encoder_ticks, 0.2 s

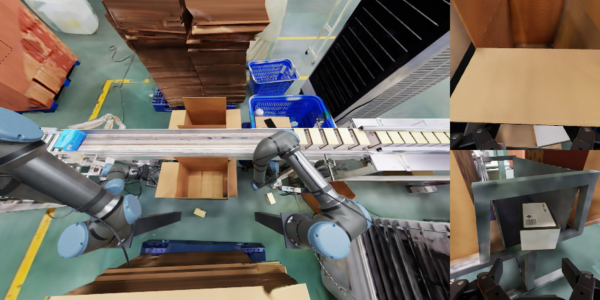R joints -63 -182 -106 67 125 -26, 464 -212 -285, 30 80 -52, 93 -36 0, 88. L joints -54 -125 -155 -15 56 131, 302 343 -110, 2 -68 -73, -100 -4 0, 88. Camera 118 -94 779, 40 1 -92, 0 -100 -1
1332,-24,838,2814,3472,1750,88,1431,624,283,1877,2687,3534,88

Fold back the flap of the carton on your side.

1332,-24,838,2814,3472,1750,88,1424,684,272,1848,2686,3511,88
